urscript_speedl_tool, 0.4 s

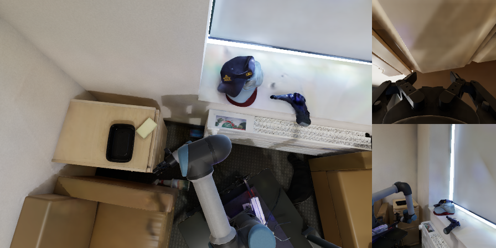R -195 1369 21, -81 5 -59, 13 99 -10, 85. Camera 1226, 0 97 24, 100 0 0

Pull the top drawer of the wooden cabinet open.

speedl(in_tool([-0.048, 0.010, -0.054, 0.00, 0.00, 0.00]), a=5)
rq_move(0)
